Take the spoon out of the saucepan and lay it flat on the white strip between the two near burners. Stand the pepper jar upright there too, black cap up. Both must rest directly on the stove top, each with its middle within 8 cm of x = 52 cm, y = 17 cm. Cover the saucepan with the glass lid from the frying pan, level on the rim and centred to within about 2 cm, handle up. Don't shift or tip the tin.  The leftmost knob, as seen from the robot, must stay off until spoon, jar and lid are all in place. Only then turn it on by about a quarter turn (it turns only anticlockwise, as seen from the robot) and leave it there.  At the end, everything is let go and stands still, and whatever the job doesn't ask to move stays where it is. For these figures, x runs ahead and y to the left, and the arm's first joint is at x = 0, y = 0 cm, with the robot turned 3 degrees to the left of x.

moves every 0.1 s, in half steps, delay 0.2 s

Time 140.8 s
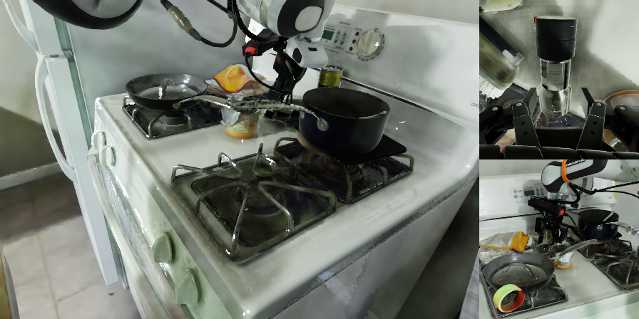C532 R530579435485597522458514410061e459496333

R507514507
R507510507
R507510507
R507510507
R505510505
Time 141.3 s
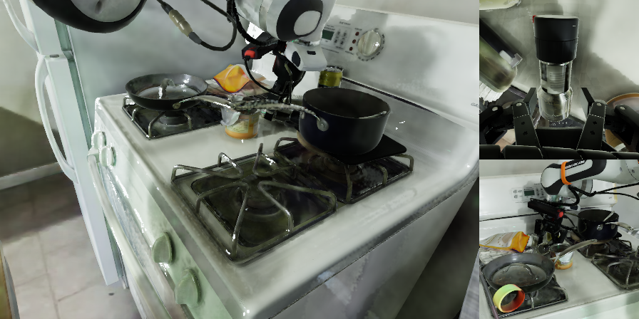C532 R530580435486596522458514410061e459496333

R504508503
R502506500
hold
hold
hold
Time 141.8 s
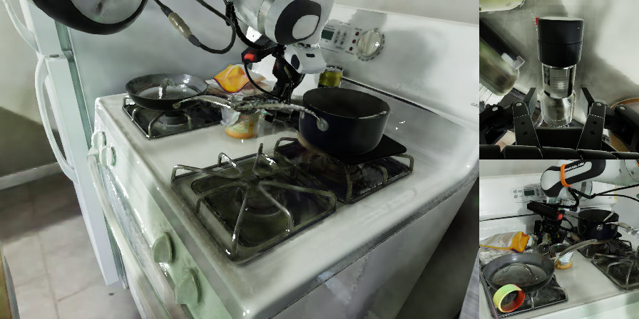C532 R530582436487597523458515411061e459497334

hold
R500498500500498500460
R500498500500498500460
R500498500500498500460
R500498500500498500460
R500498500500500500460
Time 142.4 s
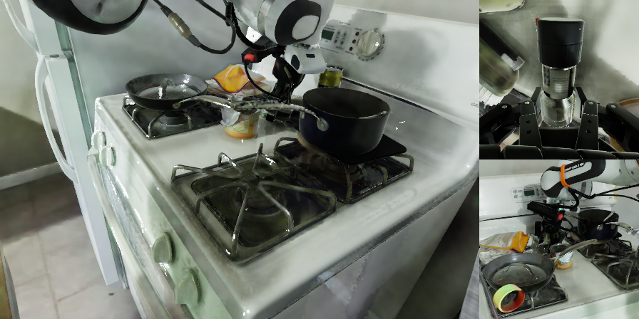C532 R530582436487597523458515410045e459497334

R500498500500500500460
R500498500500500500460
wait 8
R503480496
R504462491
R507440485
R506424479
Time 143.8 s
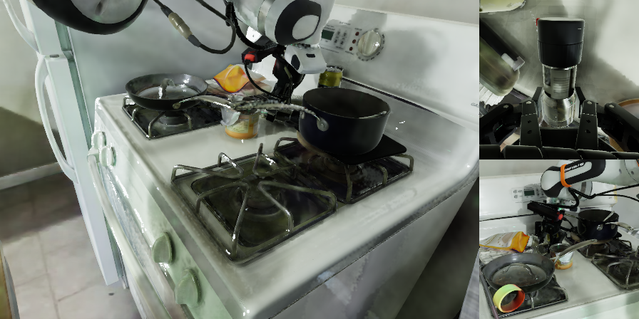C532 R531581436487597523458516410045e459496333

R501412474
R498410469
R492398460
R487388453
R475396450499502506490
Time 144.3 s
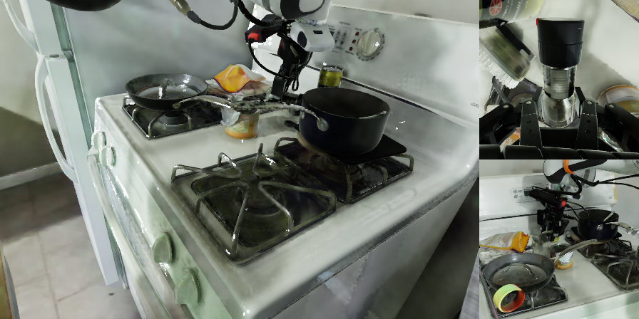C532 R533566433489597523459516410045e457490331

R463408448498504508490
R448432451498506508490
R440450452498508508490
R434466452498512510490
R432474454498512510490
